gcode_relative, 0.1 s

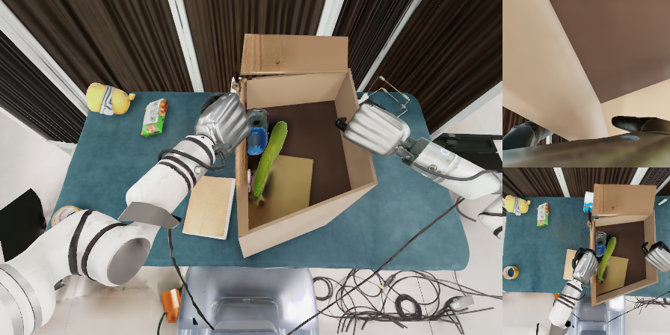R 544 -253 368, 59 -3 -80, 28 95 17, 49, tips -19 86 132, -30 127 147, -30 75 86, -44 80 72, -61 76 63. L 490 70 425, 39 25 -89, 66 -75 8, 59, tips 9 82 137, 24 131 154, 27 75 91, 37 80 75, 56 79 69. Camera 201 -3 854, 42 0 -91, 0 -100 0

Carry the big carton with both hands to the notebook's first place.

T1 G91 G1 X0.0 Y0.0 Z0.0 A0.0 B0.0 C0.0 S55.8
T2 G91 G1 X-2.4 Y-5.3 Z0.0 A1.3 B0.0 C-0.8 S65.9
